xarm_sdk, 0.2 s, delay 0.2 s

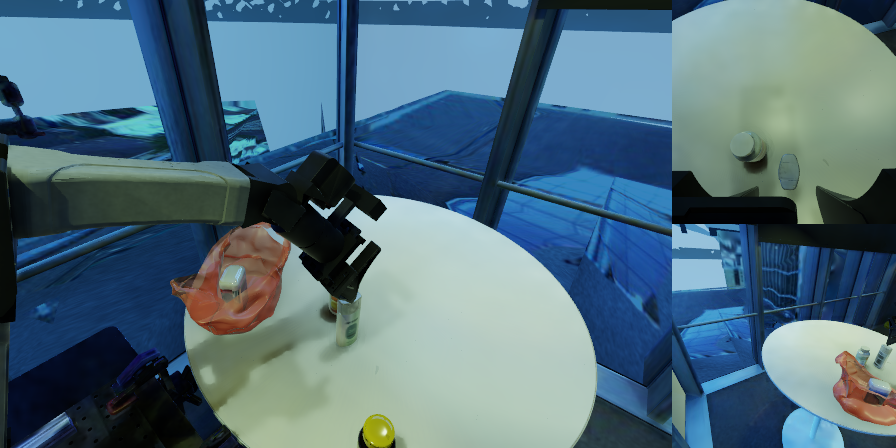R 484 -95 155, 62 -17 -76, -26 -97 0, 64. Camera 151 -358 553, 65 54 -54, 65 -76 4
arm.set_servo_cartesian([483.6, -95.5, 155.0, -179.9, -40.3, -15.2])
arm.set_gripper_position(737)

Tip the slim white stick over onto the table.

arm.set_servo_cartesian([502.1, -102.6, 127.2, -179.9, -40.4, -17.6])
arm.set_gripper_position(748)
